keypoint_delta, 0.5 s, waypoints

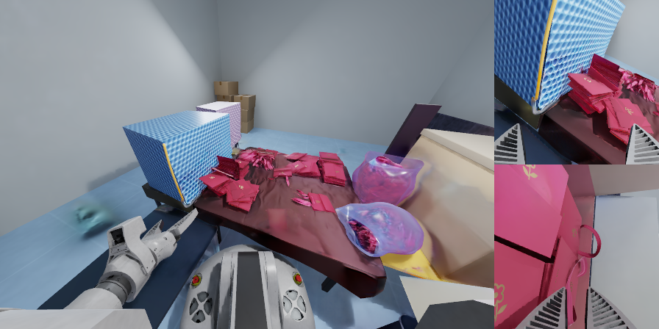R 730 464 -189, 96 27 0, 27 -96 -1, 22. L -234 426 314, 0 39 92, 94 -32 14, 119. Base. Camera 661, 1 53 85, 100 -2 0

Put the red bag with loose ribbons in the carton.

R473484556496511509502497510 L500500500 B500500500
